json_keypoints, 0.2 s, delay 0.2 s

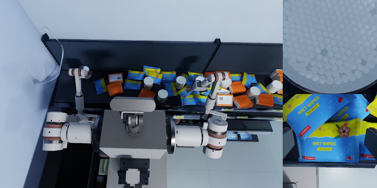R 396 -403 100, 25 0 -97, 1 -100 0, 78. L 583 438 29, 55 5 -83, 8 -100 0, 77. Camera -198 -33 1171, 47 1 -88, 3 -100 0
{"right": {"points": [365.6, -402.7, 216.4, 395.8, -353.6, 100.3, 396.3, -451.8, 100.4]}, "left": {"points": [516.7, 432.3, 129.0, 586.6, 389.2, 28.8, 578.5, 486.2, 28.8]}}

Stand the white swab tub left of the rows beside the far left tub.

{"right": {"points": [365.7, -402.8, 216.4, 395.9, -353.8, 100.3, 396.3, -452.0, 100.4]}, "left": {"points": [506.1, 431.7, 188.1, 566.4, 387.4, 82.3, 558.1, 485.2, 82.1]}}
